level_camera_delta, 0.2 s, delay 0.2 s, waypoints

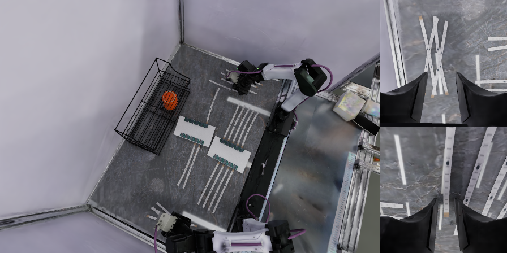R 314 1126 590, -32 94 10, 31 1 95, 26. L -63 992 -125, -57 75 32, 48 -1 88, 46. Camera 1142, 1 95 31, 100 -1 0

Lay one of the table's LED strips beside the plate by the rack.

R502502500500501500501 L488499480498492496504
